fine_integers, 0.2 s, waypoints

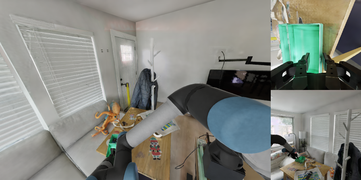R 585 349 33, 35 -68 -64, -30 57 -77, 27. Camera 269 569 617, 50 -79 -36, -86 -51 -6
58528,34915,3350,-6344,26038,-12143,2747

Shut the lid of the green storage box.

58088,35482,6032,-6364,26050,-12144,2744
